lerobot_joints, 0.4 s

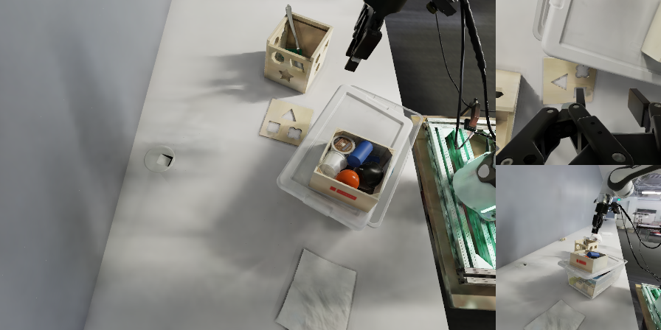R joints -2 -24 -18 -134 6 118 -11, 441 -127 257, 16 18 -97, 16 97 20, 49. Camera 628 370 723, 2 -45 -89, -100 -7 1
{"j1.pos": -2.3, "j2.pos": -23.7, "j3.pos": -18.1, "j4.pos": -134.5, "j5.pos": 6.2, "j6.pos": 117.9, "j7.pos": -11.1, "grip.pos": 55}

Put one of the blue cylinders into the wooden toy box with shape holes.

{"j1.pos": -6.2, "j2.pos": -31.6, "j3.pos": -10.1, "j4.pos": -142.4, "j5.pos": 7.9, "j6.pos": 121.3, "j7.pos": 14.7, "grip.pos": 45}
